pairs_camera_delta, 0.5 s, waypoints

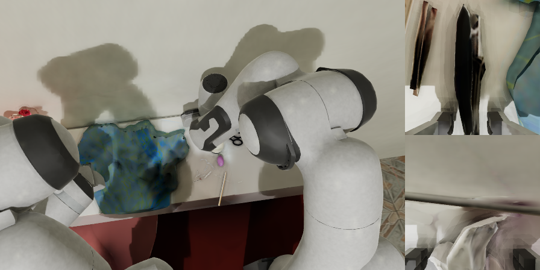R 26 -50 1071, -3 33 94, 97 -22 11, 78. L -400 202 944, 0 46 89, 92 -34 17, 31. Camera 947, 0 -45 -89

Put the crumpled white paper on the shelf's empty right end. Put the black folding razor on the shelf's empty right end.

R: position x=+0 y=+0 z=-1 rotation rx=-0.2 ry=-0.3 rz=+0.2 grip=-10 | L: rotation rx=-0.1 ry=+0.0 rz=+0.0 grip=-8
